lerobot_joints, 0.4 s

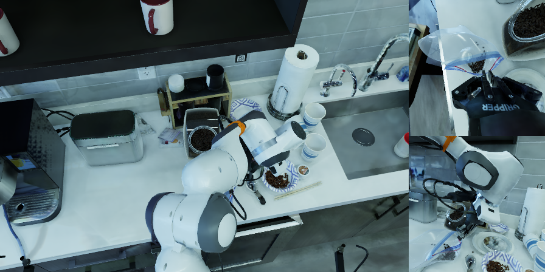R joints -126 -31 110 -118 56 103 37, 537 16 102, -8 47 -88, 99 16 0, 15. Camera -53 21 1251, 53 11 -84, 21 -98 0
{"j1.pos": -125.8, "j2.pos": -30.6, "j3.pos": 109.5, "j4.pos": -117.5, "j5.pos": 56.0, "j6.pos": 102.6, "j7.pos": 36.9, "grip.pos": 17}

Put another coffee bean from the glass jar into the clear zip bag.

{"j1.pos": -96.2, "j2.pos": -22.6, "j3.pos": 87.7, "j4.pos": -131.3, "j5.pos": 64.8, "j6.pos": 117.9, "j7.pos": 62.3, "grip.pos": 17}
